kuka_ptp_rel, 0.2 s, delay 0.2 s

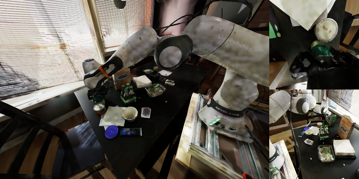R joints 22 69 -2 -55 3 130 40, 755 297 71, 11 5 -99, 32 95 9, 81. Camera 193 497 541, 50 -63 -59, -80 -60 -4

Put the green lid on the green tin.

PTP_REL {A1 0.00, A2 -0.21, A3 -0.01, A4 -0.31, A5 0.01, A6 0.11, A7 -0.06}
GRIP(59.7)
